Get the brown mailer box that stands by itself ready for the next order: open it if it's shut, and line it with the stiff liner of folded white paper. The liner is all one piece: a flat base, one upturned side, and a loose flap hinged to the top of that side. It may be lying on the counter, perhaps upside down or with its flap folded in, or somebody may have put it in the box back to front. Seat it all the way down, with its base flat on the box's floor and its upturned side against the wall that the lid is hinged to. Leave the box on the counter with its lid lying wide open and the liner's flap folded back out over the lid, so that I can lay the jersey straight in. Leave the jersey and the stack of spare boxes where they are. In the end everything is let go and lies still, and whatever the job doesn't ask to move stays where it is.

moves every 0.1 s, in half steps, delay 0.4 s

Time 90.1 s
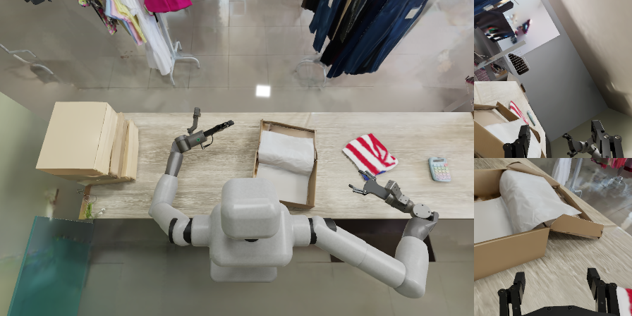C570 R635757317430532564560478577072e634703224 L499744384591476534492410457071e419761285

done
